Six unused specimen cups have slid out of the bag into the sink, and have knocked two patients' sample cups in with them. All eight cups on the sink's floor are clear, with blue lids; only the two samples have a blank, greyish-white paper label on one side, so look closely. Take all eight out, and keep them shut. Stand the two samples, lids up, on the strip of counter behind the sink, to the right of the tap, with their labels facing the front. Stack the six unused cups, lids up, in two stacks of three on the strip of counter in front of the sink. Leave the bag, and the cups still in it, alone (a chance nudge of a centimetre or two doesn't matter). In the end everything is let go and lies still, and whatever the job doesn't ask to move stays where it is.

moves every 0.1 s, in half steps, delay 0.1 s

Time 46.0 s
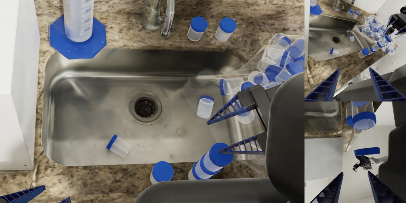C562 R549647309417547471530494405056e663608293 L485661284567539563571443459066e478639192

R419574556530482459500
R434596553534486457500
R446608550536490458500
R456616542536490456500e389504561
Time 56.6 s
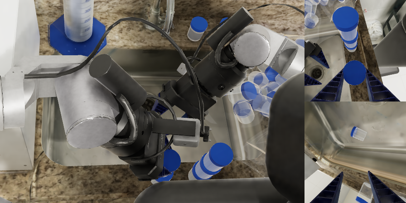C562 R532693329446580472583545469056e624630319 L538669301564577494491500400044e435598283

R458530496458576456500 L502498502
R458534500462580456500
R466544502464582460500
R472552505468586464500e464524494
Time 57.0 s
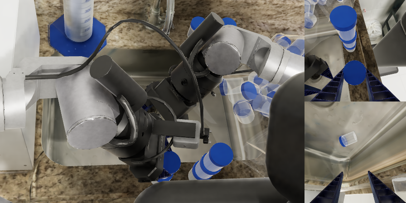C562 R524700329458587474555501416056e615629322 L538670301564577494491500400044e435599283

R484564509469588469500e479536487
R486566505469588475500
R494566508473576479500
R494562506479564485500
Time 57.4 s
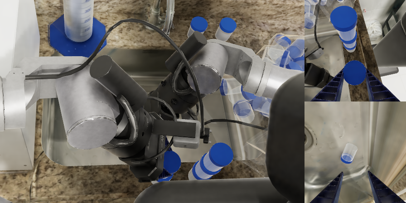C562 R522713331463591479490473404056e610634320 L538669301564577494491500400044e435599283

R492552504486548489500
R492544498490530494500
R490522498496514500500
R496508500
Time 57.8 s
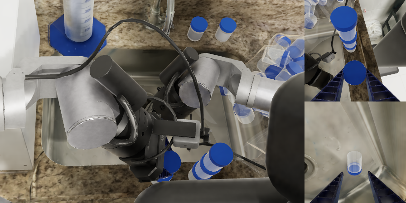C562 R521723332464591481460466415056e607638318 L538669301564577494491500400044e435599283

R496500500
hold
hold
hold
R496498500
